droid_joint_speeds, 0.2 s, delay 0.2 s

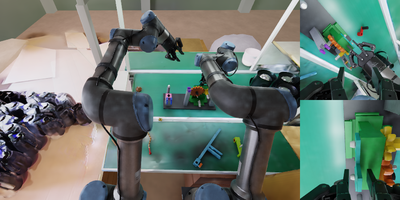R joints -94 -129 -65 -78 105 85, 734 -354 154, 0 26 -97, -100 1 0, 29. L joints -98 -120 -56 -79 53 -62, 707 -158 393, 13 -62 -77, 71 -49 51, 44. Camera -85 -1 914, 65 2 -76, 3 -100 -1

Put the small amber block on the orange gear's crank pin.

[-0.04, 0.03, 0.29, -0.34, 0.00, -0.05, 0.67, 0.00, 0.00, 0.00, 0.00, 0.00, 0.00, 0.50]
